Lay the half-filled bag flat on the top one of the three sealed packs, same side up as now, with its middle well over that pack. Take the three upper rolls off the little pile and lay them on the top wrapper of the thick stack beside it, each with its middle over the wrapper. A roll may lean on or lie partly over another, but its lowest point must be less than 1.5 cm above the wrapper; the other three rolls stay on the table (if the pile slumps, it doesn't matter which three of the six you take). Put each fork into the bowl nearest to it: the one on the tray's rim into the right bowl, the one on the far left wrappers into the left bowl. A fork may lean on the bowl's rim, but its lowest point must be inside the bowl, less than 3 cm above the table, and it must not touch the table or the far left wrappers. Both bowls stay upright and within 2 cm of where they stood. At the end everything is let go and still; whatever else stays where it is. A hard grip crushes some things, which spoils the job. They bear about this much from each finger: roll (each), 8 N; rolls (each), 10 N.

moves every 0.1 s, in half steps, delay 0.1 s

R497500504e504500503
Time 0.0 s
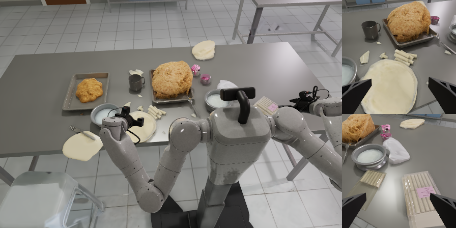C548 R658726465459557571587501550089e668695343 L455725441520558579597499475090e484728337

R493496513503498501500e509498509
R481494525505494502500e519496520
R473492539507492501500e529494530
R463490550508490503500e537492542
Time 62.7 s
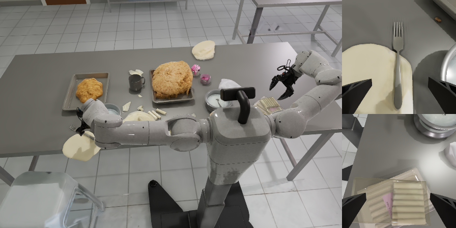C548 R661742500458590489475500597090e674663433 L378764450456587524549500587089e445669375

hold
hold
hold
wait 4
L496508502500500500480
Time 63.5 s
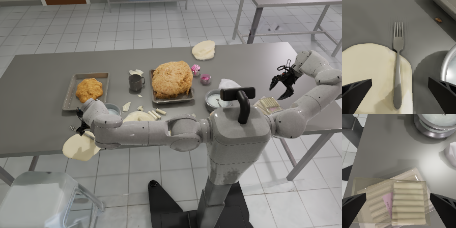C548 R661742500458590489475500597090e674663433 L378764450456587524548500588089e445670374

L492514502500500500480
L488520504500500500469
L487522505500502500478
L491520505500502500489
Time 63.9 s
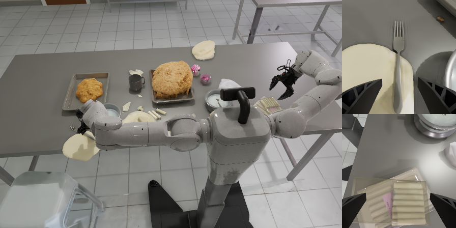C548 R661742500458590489475500597090e674663433 L377767451456587524549500587055e444674375

L488520504500500500480
L487524505500500500481
L487526505500500500490
L488524508
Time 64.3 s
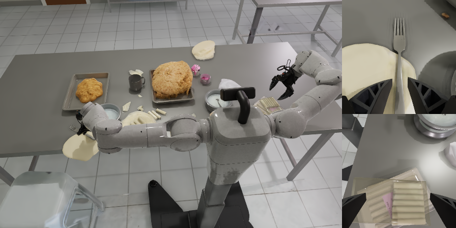C548 R661742500458590489475500597090e674663433 L375772451456587524549501587031e444680376

L488522508
L488522508
L487522509
L490514507
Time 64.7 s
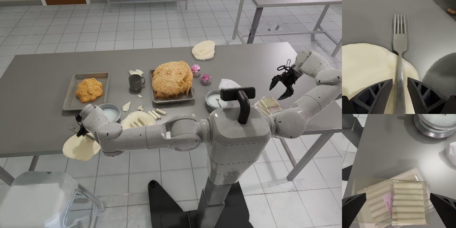C548 R661742500458590489475500597090e674663433 L372777452456587524550501587031e444687378

L493512508
L488514506
L494510505502500499470
L497502504502500499470
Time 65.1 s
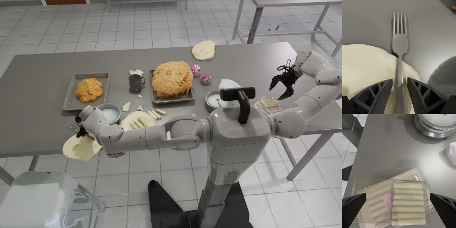C548 R661742500458590489475500597090e674663433 L371780454456587524550501587024e445693379

L496496500500500500484
L496496500500500500492
L498496501501500502492
L497496499501500502492
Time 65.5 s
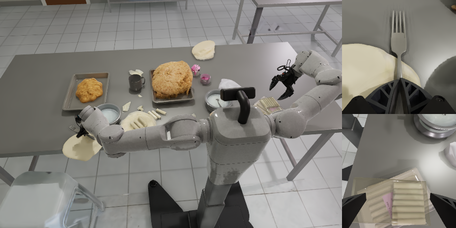C548 R661742500458590489475500597090e674663433 L371780454457587525550500587009e445693380

L498486496
L497474499
L497468499
L500474500
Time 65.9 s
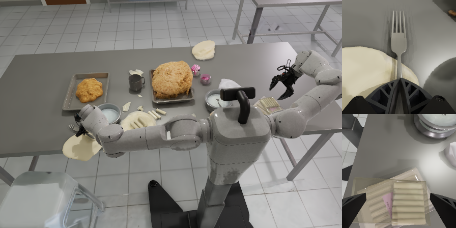C548 R661742500458590489475500597090e674663433 L370777454457587525550500587009e444691379

L499474498
L499472498
L497468499
L497468499
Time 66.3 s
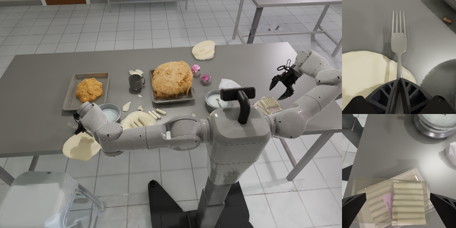C548 R661742500458590489475500597090e674663433 L370772454457587525550500587009e444687378

L500468500
L500472500
L500472500
L499470498
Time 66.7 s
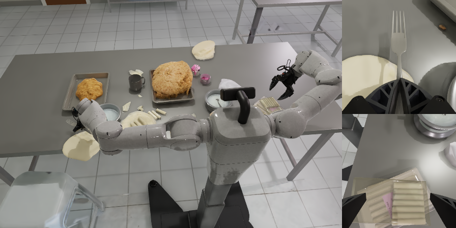C548 R661742500458590489475500597090e674663433 L370766454457587525550500587009e444683377

L497468499
L497478499
L501492502
hold
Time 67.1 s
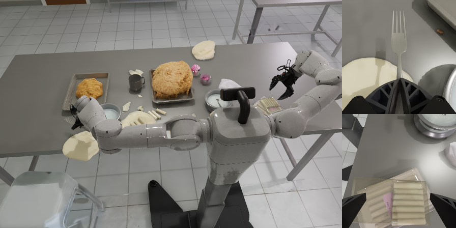C548 R661742500458590489475500597090e674663433 L370762454456587525550500587009e444680376

hold
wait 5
L497496495e500496500
L492488484497504499492e501480497
L485476474496508500492e503460496
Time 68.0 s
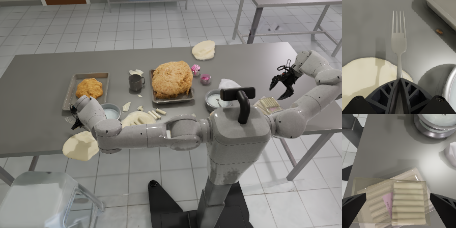C548 R661742500458590489475500597090e674663433 L370761454457587525551500586009e444678376

L482466464494512501492e504438500
L489456465489516501492e509420509
L499446476485520501492e515410526
L521448501484526499492e524406546
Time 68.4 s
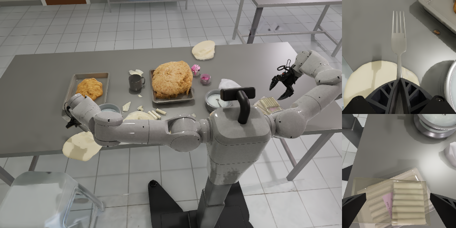C548 R661742500458590489475500597090e674663433 L369753450460588527559502581009e445666378

L543456523482532496492e531412570
L568472542479534490492e536424589
L588492554478534487492e543442602
L601514558478534484492e544462605
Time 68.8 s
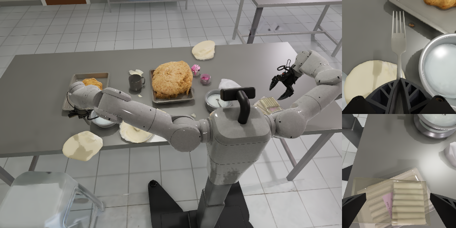C548 R661742500458590489475500597090e674663433 L381744457473593526576504565009e452650391

L608530553478530484492e544480601
L601538541478524484492e541494589
L584538529484518486492e533502569
L547526514489512492492e519506542
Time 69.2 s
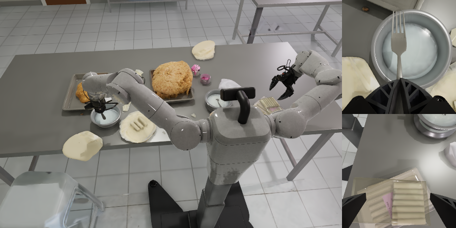C548 R661742500458590489475500597090e674663433 L402749469489598518588501548009e460645409

L517512503495504498492e508504516
L501504497
hold
hold
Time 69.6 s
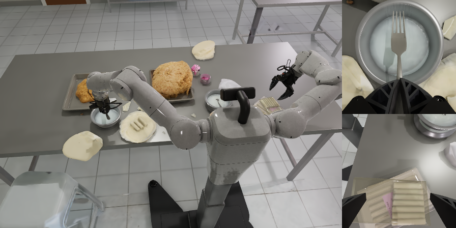C548 R661742500458590489475500597090e674663433 L406752470492598515589501545009e462645414

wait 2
L498510501
L498522501
L499532498
L500528496
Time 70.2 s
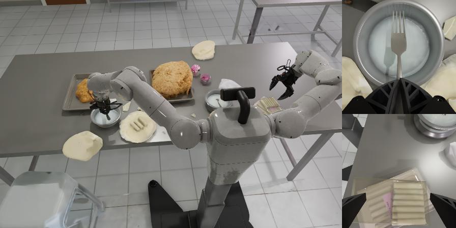C548 R661742500458590489475500597090e674663433 L406754470491598516589501545009e461646414

L498528496
L499530498
L498534496
L499534498e500520518
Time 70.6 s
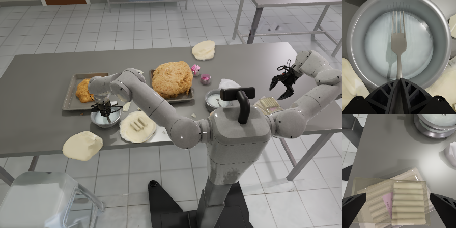C548 R661742500458590489475500597090e674663433 L406759470491598516589501545009e461649416

L499528498e501516515
L497526495
L498528496
L500530496
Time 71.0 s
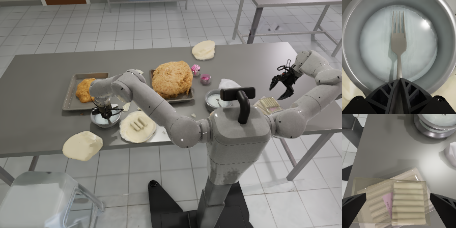C548 R661742500458590489475500597090e674663433 L406765470491598516589501545009e460653418

L499528494
L498518496499500498518
L498508496499500498518
L498502496500500500513
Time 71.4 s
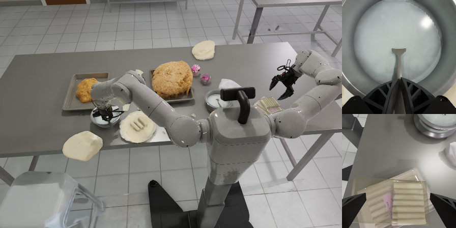C548 R661742500458590489475500597090e674663433 L406769470492598516589500545018e460655419

L498502496
L498502496
L498502496
hold
L499490498500500500506
L499478498500500500506
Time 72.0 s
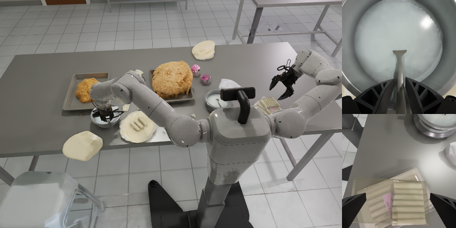C548 R661742500458590489475500597090e674663433 L406769470492598516589500545027e460655418

L500470500
L501476502
L502476504500500500521
L501474502500500500521
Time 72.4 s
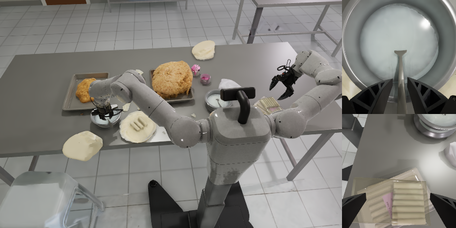C548 R661742500458590489475500597090e674663433 L406764470492598516589500545036e460652417

L499472503500500500530
L501474502500500500521
L501476502501502502529
L501476502500502500520
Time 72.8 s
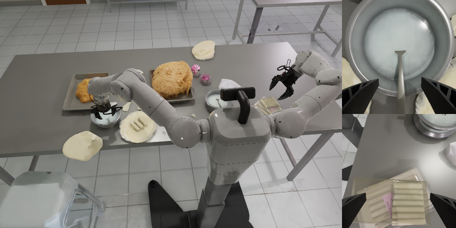C548 R661742500458590489475500597090e674663433 L406759470492598516589500545075e461650416

L501484502500500500510
L496492502
hold
Le506498508
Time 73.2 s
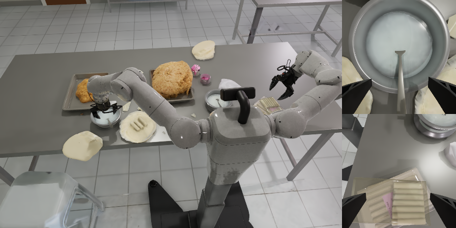C548 R661742500458590489475500597090e674663433 L406757470492598516589500545089e461648416

Le506498508
L510480497e515480503
L528432488498502501500e536442491
L535388480e554410477
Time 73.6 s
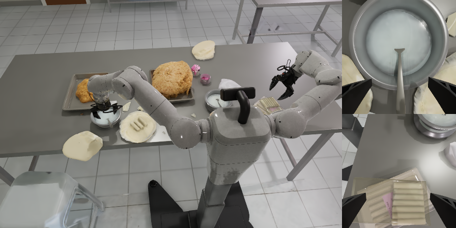C548 R661742500458590489475500597090e674663433 L408754468493599514589500545089e463645416

L524396481503500501500e549422473
L508446489e525462483
L500484496
hold
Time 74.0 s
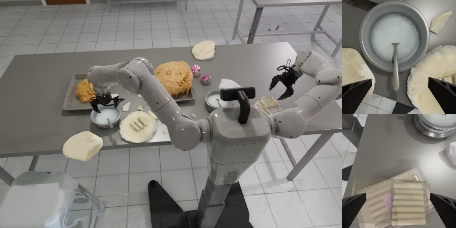C548 R661742500458590489475500597090e674663433 L412740465492599515590500544089e470634413

hold
hold
hold
hold
hold
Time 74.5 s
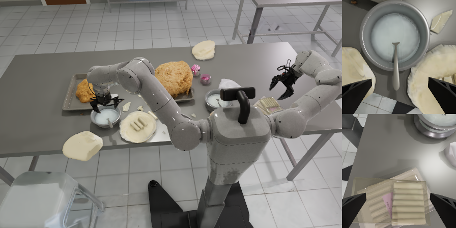C548 R661742500458590489475500597090e674663433 L412740465492599515590500544089e470634412

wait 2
R496500505501502502500e500500500
R479500520505508506500e497500504
R458500541509516513500e494502510
R441500557510522520500e488502517
R431498576512530523500e486504521
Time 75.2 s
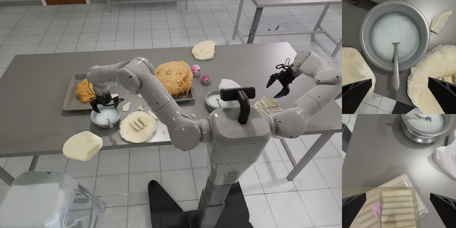C548 R655742507450586497484494598090e673663434 L412739465492599515590500545089e470634412

R427496591514536524500e483506524
R428494602515542526500e480508526
R435496610512548528500e477510530
R447502612509552527500e474516533
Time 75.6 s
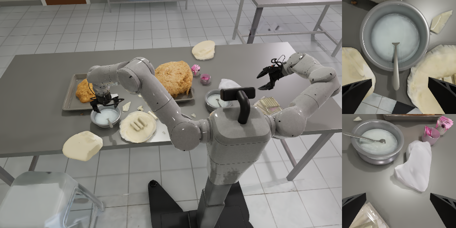C548 R640740527437574524516483597090e670664439 L412739465492599515590500545089e470634412

R462510611508556525500e474518533
R479520605505558522500e473518531
R496536594498560519500e472522532
R509548580494560514500e471524531
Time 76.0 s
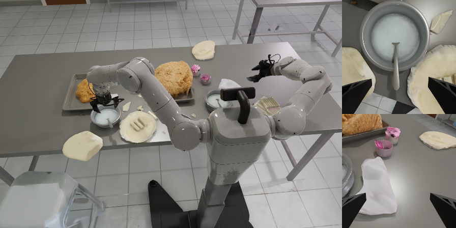C548 R634742551442560555560485579090e665668445 L412739465492599515590500544089e470634412

R517558561491556509500e472524528
R524566544488554508500e472524525
R527572527485550505500e475526522
R527574509483542502500e478524518
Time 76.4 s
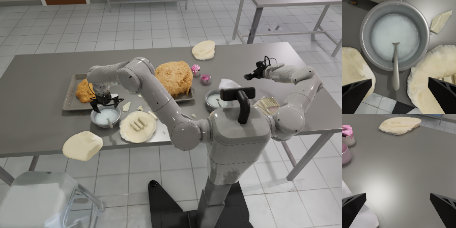C548 R640754564466561571588495547090e659673450 L412739465492599515590500544089e470634412

R522566500486536503500e479520515
R519558493487528500500e482518514
R512548489488520499500e487514509
R506526495493512499500e492508506
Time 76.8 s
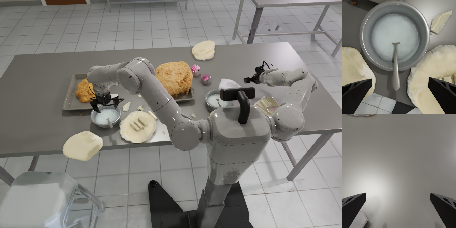C548 R645767564483568571597500523090e656677453 L412739465492599515590500544089e470634412

R499510498e496504502
hold
hold
hold
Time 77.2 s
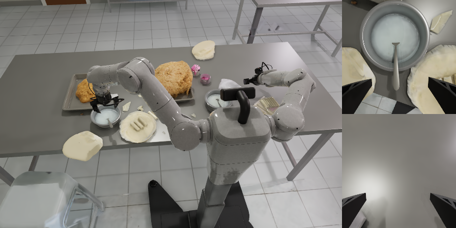C548 R645769563486570570598500520090e655678454 L412739465492599515590500544089e470634412

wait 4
R502512499
R505522497
R504526495
R503526496
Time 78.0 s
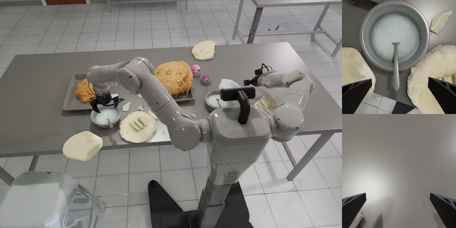C548 R646773563486570570598500520090e654680454 L412739465492599515590500544089e470634412

R503528496
R504528495
R502516499
R498514496
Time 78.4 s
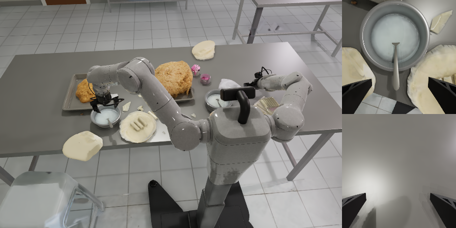C548 R647778562486570570598500520090e654683455 L412739465492599515590500544089e470634412

R495520494
R496520493
R491508491
R485498492
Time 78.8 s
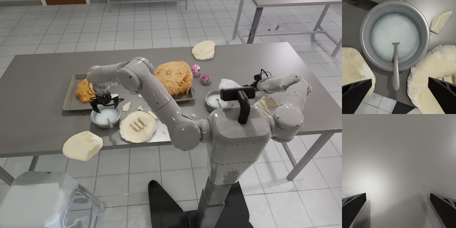C548 R646782560486570570598500520090e653685455 L412739465492599515590500545089e470634412

R482498487
R484498486
R484498486
R482498487
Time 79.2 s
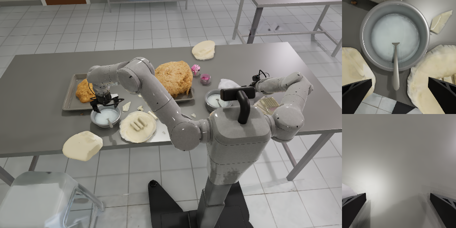C548 R643781558486570570598500520090e654683454 L412739465492599515590500545089e470634412

R497490495
R512482505
R518480509
R517476503
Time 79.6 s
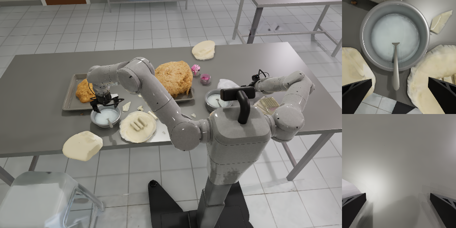C548 R642779558485570570598500520090e655681454 L412739465492599515590500545089e470634412

R514472497
R512472494
R510472493
R508478494
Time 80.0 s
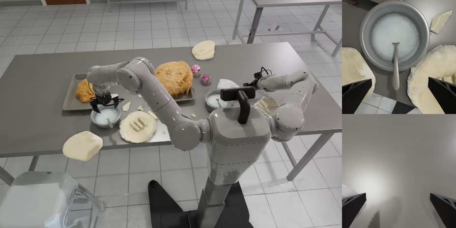C548 R644774557486570570598500520090e658677452 L412739465492599515590500545089e470634412

R509478495
R512476494
R509478495
R505490497
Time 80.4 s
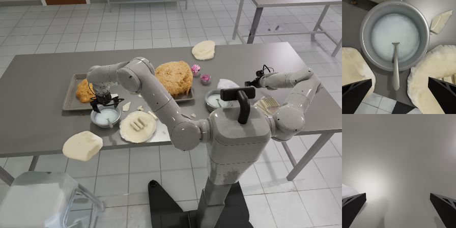C548 R646769557486570570598500520090e660674450 L412739465492599515590500545089e470634412

hold
hold
hold
hold
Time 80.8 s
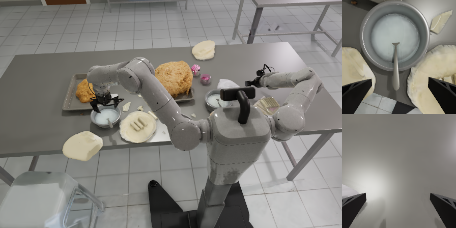C548 R646769556486570570598500520090e660673450 L412739465492599515590500545089e470634412

hold
hold
hold
hold
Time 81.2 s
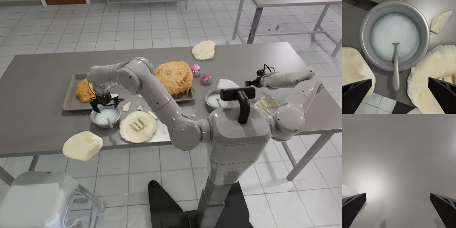C548 R646769556486570570598500520090e660673450 L412739465492599515590500545089e470634412

hold
hold
hold
hold
